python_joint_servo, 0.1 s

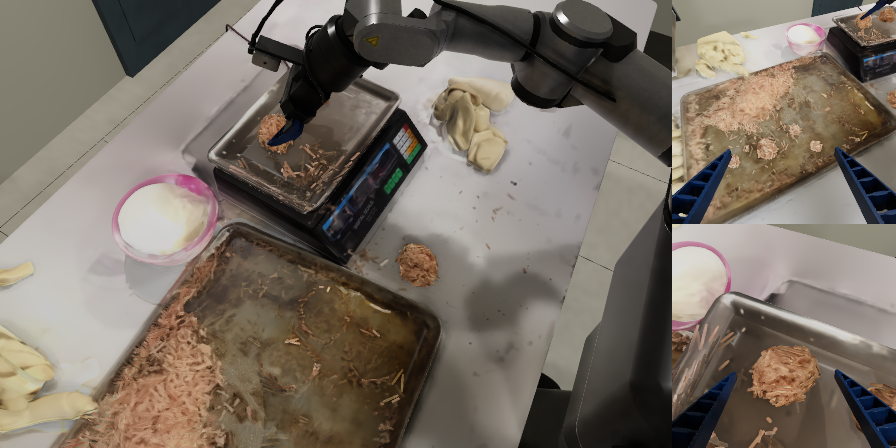R joints -98 -43 66 -48 96 -63 99, 652 -132 149, 54 20 -82, 35 -94 0, 98. L joints 44 59 90 -122 -56 -81 -68, 243 414 269, 75 -31 -58, -37 -93 1, 101. Camera 288 341 770, 24 -46 -86, -87 -48 2
right.servo_j([-1.705, -0.753, 1.145, -0.838, 1.682, -1.108, 1.731])
right.gripper.move(0.098)
left.servo_j([0.771, 1.023, 1.564, -2.125, -0.983, -1.416, -1.187])
left.gripper.move(0.101)

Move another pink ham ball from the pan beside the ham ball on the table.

right.servo_j([-1.688, -0.746, 1.151, -0.840, 1.688, -1.091, 1.734])
